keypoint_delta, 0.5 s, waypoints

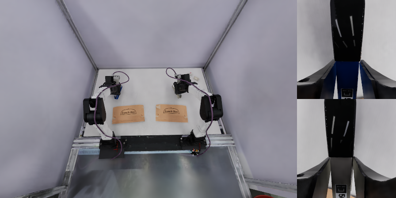R 261 885 566, -17 84 52, 96 2 27, 36. L -278 889 560, 8 82 57, 99 -1 -12, 36. Camera 951, 0 87 49, 100 0 0

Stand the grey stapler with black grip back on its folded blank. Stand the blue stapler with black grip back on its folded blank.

R487482455515481528444478513 L526478447484485517557483514
